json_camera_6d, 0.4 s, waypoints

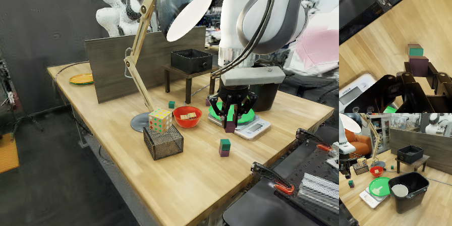R 177 29 592, 4 90 42, -100 6 -3, 26. Camera 434, -2 -87 -49
{"arm": {"position": [0.177, 0.029, 0.592], "rotation": [0.049, 0.423, -0.905, -0.998, 0.058, -0.027], "gripper": 0.026}}

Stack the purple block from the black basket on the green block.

{"arm": {"position": [0.170, 0.031, 0.594], "rotation": [0.045, 0.438, -0.898, -0.999, 0.039, -0.031], "gripper": 0.000}}
